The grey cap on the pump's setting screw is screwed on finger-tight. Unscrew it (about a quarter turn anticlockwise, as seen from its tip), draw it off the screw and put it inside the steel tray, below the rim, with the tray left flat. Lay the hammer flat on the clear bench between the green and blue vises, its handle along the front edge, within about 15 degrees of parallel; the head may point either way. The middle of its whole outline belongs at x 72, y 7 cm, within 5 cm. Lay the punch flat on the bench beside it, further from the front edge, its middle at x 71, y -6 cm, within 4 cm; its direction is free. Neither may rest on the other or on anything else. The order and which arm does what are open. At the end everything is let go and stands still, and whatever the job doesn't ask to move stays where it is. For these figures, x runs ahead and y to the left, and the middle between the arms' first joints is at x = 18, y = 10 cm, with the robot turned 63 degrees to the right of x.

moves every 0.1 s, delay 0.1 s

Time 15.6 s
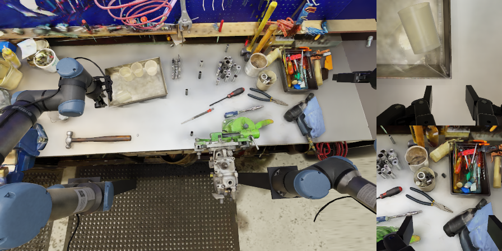C575 R641642335495586550600501508088 L407720344498600502524502403042

L612506531500493499500
L617510520499494499500
L620514508499494499500
L620517497499494499500
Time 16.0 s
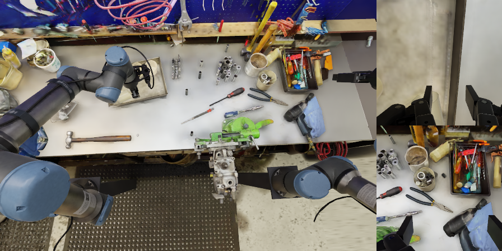C575 R641642335495586550600501508088 L443722353499600502531502405042

L618520486499494499500
L612521478499494499500
L605522470499495500500
L594522465499495500500
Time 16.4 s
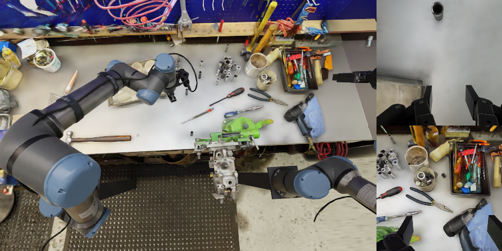C575 R641642335495586550600501508088 L486728349500600501539501408042

L583520463499496500500
L569519465499496500500
L555516469
L540513475
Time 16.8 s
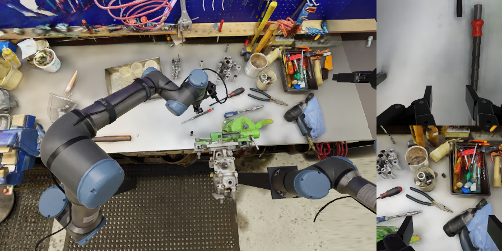C575 R641642335495586550600501508088 L515735337500600500543500410042

L524509484500499500500
L510506492
L502503498
L500502499
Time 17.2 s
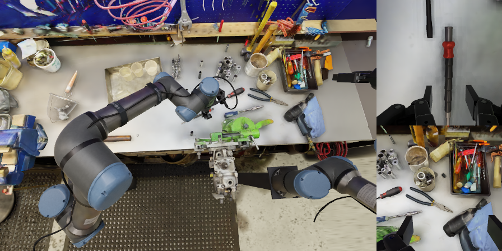C575 R641642335495586550600501508088 L524737332500600500545500411042

L500502499
L500502499
L500502499
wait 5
L500504500500500500489
L499509500500500500489
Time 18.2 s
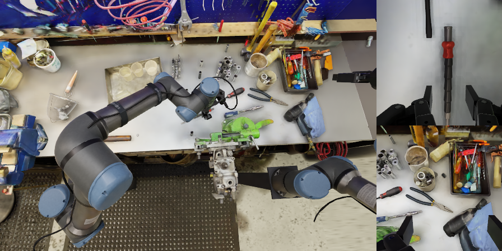C575 R641642335495586550600501508088 L524738331500600500545500411042

L499512499500501500489
L499513499
L500511499
L500510500
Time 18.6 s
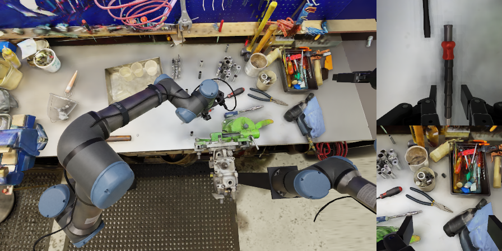C575 R641642335495586550600501508088 L523742331500600500544500410031

L500508500
L499508500
L499505500500500500470
L499502500500500500470
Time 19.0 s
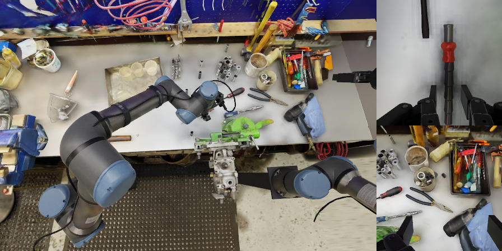C575 R641642335495586550600501508088 L523744331500600500544500410030

L500500500500500500470
L500500500500500500486
L500500500500500500489
L500500500500500500489
